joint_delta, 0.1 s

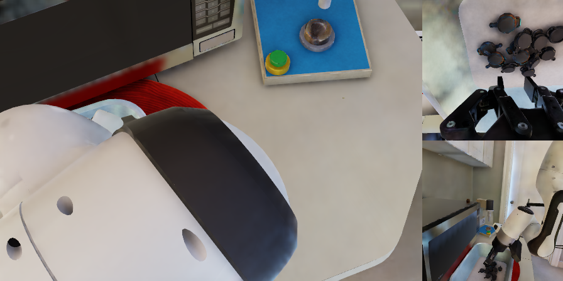R joints 28 51 -16 -123 -9 200 27, 611 127 51, 46 0 -89, -2 100 0, 37. Camera 162 90 954, 45 -14 -88, -31 -95 0

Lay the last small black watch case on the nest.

R499496500496499499496501
